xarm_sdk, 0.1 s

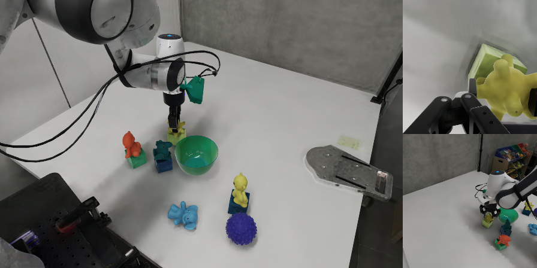R 615 202 81, 0 1 -100, -77 -64 0, 53. Camera 146 -377 718, 53 51 -68, 69 -72 1
arm.set_servo_cartesian([614.9, 201.9, 81.4, 180.0, 0.4, -50.5])
arm.set_gripper_position(513)

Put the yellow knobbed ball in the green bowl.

arm.set_servo_cartesian([613.7, 200.2, 82.3, 179.6, 0.4, -50.5])
arm.set_gripper_position(126)
